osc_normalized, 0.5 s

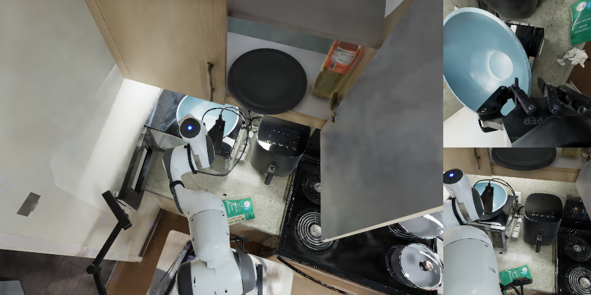R 513 217 392, 34 5 -94, -93 -12 -34, 49. Camera 17 -13 1474, 41 11 -91, 27 -96 0

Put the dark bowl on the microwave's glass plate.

[0.000, -0.003, -0.002, 0.002, -0.002, -0.008, 0.92]
